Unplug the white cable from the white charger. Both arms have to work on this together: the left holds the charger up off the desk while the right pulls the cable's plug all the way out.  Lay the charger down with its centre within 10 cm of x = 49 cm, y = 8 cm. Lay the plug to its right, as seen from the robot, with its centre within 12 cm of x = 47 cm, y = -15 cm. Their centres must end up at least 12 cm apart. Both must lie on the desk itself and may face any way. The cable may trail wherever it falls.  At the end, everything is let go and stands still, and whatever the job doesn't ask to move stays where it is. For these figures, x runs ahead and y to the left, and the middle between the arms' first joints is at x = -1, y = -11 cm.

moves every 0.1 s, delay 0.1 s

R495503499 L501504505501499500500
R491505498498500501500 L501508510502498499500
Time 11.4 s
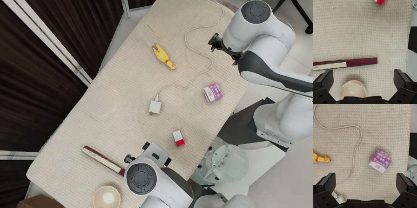C580 R562746336499600502582502443085e660663266 L490745234498600501581503441085e587663164

R478513495496499502494 L503520523504496498500
R467521491493499503494 L506532535506493496500
R451533486490499504488 L509548551508491494500
R440541483487498505494 L510560560509489492500
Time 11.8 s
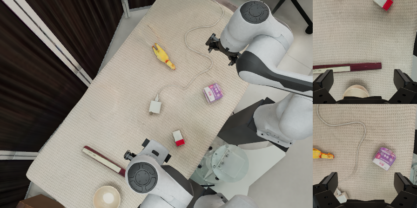C580 R556748334495600500582504443079e656661269 L490749242497600508583507445085e584661166

R432548482486498505487 L510566566510488491500
R428550482485497505493 L510569567510487490500
R428551483485497504487 L509570566510487490500
R428551484485497505493 L508570565509487490500
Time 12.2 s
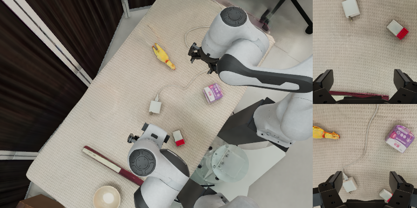C580 R538760328487598488583504444066e643656280 L493766261503598521589507456085e571657176

R431551485485497505488 L508570563509487491500
R434551486486497505493 L507569562509488491500
R441549487488498505490 L505565558508489492500
R447547487489498504495 L503562554508491493500
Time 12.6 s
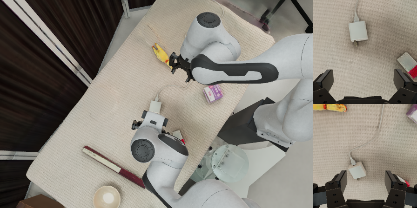C580 R520773323482595475584502446053e623655290 L496784278507594533595504469085e555655192

R456543488490498504492 L500557547506492494500
R462539488491498504500 L499552541506493495500
R470534490494499503494 L498545534504495497500
R476530491496499502500 L498539528503497498500
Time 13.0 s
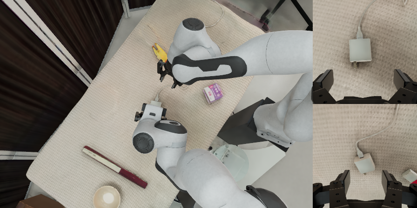C580 R510784320479592466585500447046e609658296 L498798290509591540597500476085e544659208

R482524491 L498531520
R486519492 L498524515
R489513494 L497516509
R491509496 L497511506
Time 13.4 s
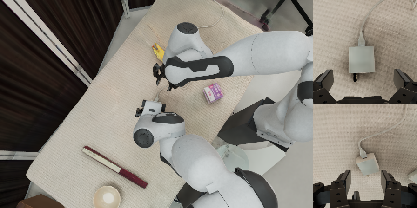C580 R507789318479591465585499447043e604660298 L498805295510591541597500477085e540663216

R492506497 L498508504
R493506497 L498507502
R494506497 L499507502
R496505498 L499507502
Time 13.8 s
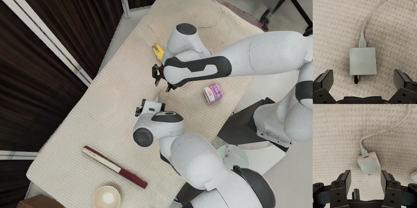C580 R506790317478591464585500447043e602660298 L498805295510590541597500478085e539663217

R498504499 L499507502
L499505502
L499504501
R501498500
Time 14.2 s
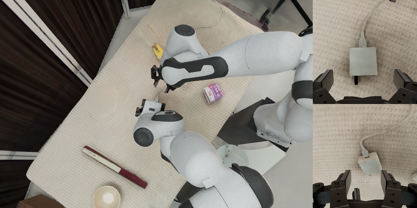C580 R505791317478591464585500448043e601661299 L498807296510591541597500478085e538664218

R501498500
R501498500 L500498500
R501498500 L500498500
R501498500 L500498499
R501498500 L500498499
R501498500 L500498499
R501498500 L500498499
R501498500 L500498499
R501498500 L500498499
R501498500 L501502500
R501498500 L502507502500499500500
R501498500 L503517506500498500495
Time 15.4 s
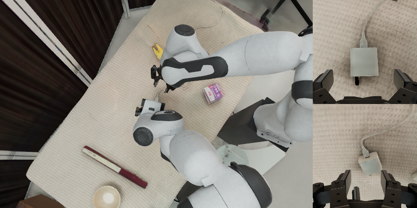C580 R505791317478591464585500447043e601661299 L497807296509590541598500478085e537665219

R502498500 L504527510499498500495
R502498500 L503532513499499500493
R502499500 L501534514
R502499500 L499529513
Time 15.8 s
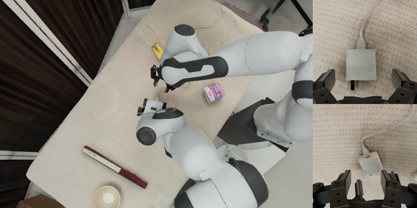C580 R505791317478591464585500447043e601661299 L499813298509590542598500480077e536667223

R502500500 L497523511
R502501500 L497516508
R503501499 L497511507
R503501499 L497508505
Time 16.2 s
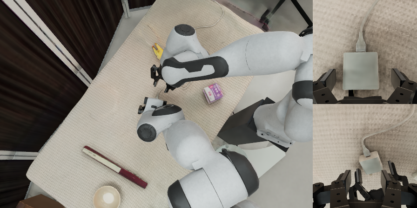C580 R505791317478591464585500447043e601661298 L499818300509591541598500479077e533671227

R502501500 L498506504
R502500500 L498505503
L498505502
L498505502500500500460
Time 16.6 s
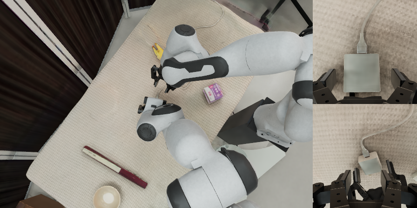C580 R505791317478591464585500447043e601661298 L499818300509591541598500480077e532671228

L498505502500500500460
L499505502500500500460
L499504501500500500460
L499503501500500500460
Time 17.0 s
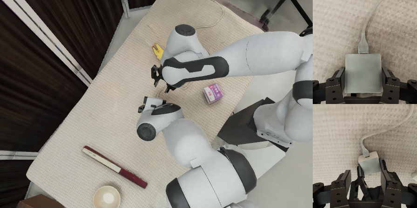C580 R505791317478591464585500447043e601661298 L499818301509591542598500480047e532672228

L500503499499500500460
L500503499499500500460
L500503499
L500503499
L500503499
L500503499
L500499499
L500494499
L499482500499505500490
L499470500499510500490
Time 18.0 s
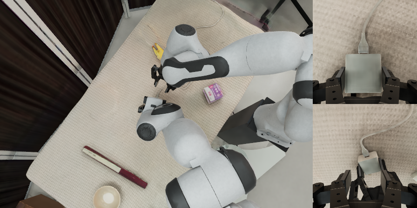C580 R505791317478591464585500447043e601661298 L499818301509591541598500478047e532671227

L498461500500513499490
L498452498501515499490
L499452496501516498490
L502455493500516498490
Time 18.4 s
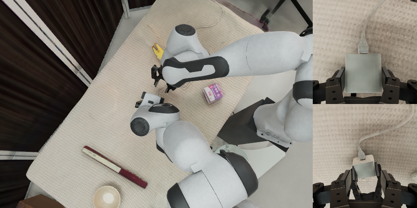C580 R506791317478591464585500447043e601661298 L495811304514591540593502464047e533669225

L505464491499516498490
L506472490499516498490
L507479490499511498490
L506484491499507499490
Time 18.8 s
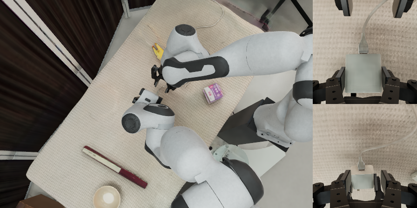C580 R506791317478591464585500447043e601661298 L495805304520591537587501451047e534667221

L505486492499504499490
L506486492499503499490
L506486492
L506486492
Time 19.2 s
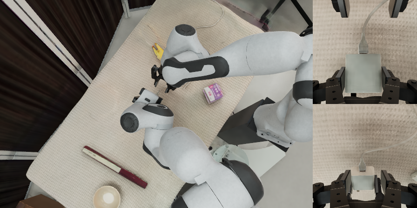C580 R506791317478591464585500447043e601661298 L495805303521591537586501448047e535666220

L505487493
L504489493
L505494494
L505498495
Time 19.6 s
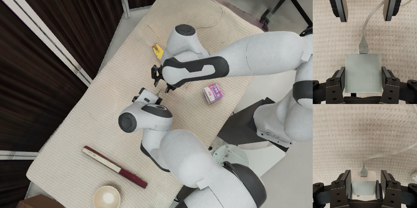C580 R506791317478591464585500447043e601661298 L496801302522590536585500447047e536665218

L504502497
L502503500
L500503501
L498502502
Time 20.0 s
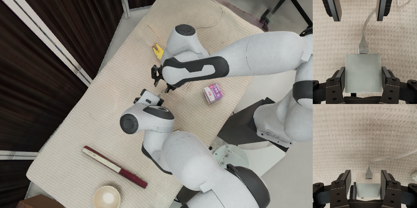C580 R506791317478591464585500447043e601661298 L497801301523591536585499447047e537664217

L497502502
L497502502
L497502502
L497502502
L498502502
L498502502
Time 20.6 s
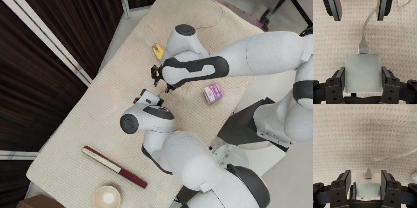C580 R506791317478591464585500447043e601661298 L497801301522591536585500448047e537664217

L499502502
L499502502
R498502496 L499502502
R497505492 L499501502
R495513486500500500495 L499501503
R492522481500500500495 L499500503
R491528481500501500492 L500500502
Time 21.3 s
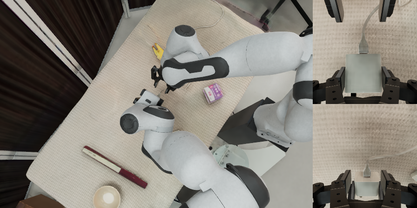C580 R505791315479591463586499448038e600661298 L497802301522591536585500448047e537664217

R489532483
R490531489
R490528492
R491522496
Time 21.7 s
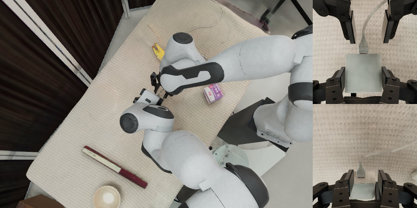C580 R505797311479591463585498447035e598662298 L496802302522591536585500448047e536664218

R490517497
R490513498
R489511498
R489510499
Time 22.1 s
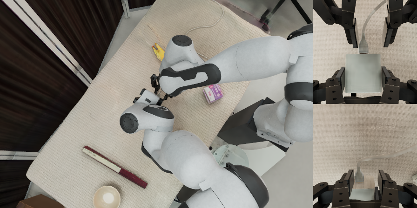C580 R505799310480591463585498447035e596663299 L496802302522591536585500448047e536664218

R490510499
R490511499501500502465
R490511499501500502465
R491510499501500502466
R495509496500499500481
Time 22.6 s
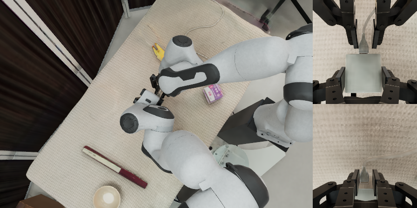C580 R503799311477591464585500447013e595663299 L496802301522591535585500448047e536665218

R498507495500499500487 L500497501
R499505496500500500487 L500495502
R499503497500500500487 L501493503
R500503498 L501493504
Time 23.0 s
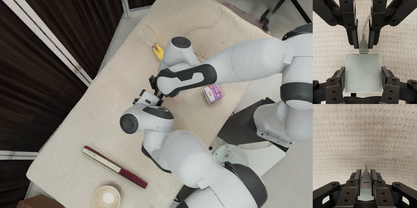C580 R502801310477591464585501447013e594664299 L496803301522591535585499448047e536665218

R500503498 L502493504
R500503498 L502493504
R500503498 L502493504
R502503500 L500493501
R504503503501501498490 L499493498
R508503508502501498490 L496494492
R512503513504502497490 L493494485
R517503519505502496490 L489494479
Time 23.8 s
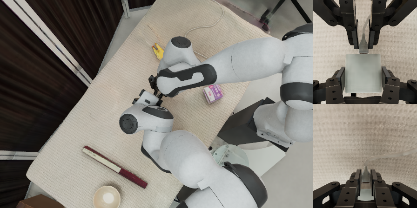C580 R502800311477591464585501447013e594664299 L495803301522591535585500447047e536665218

R521503526507503495490 L485495472
R525503533507503494490 L482495467
R530504540507503494490 L479496462
R532506545507503495490 L477498459
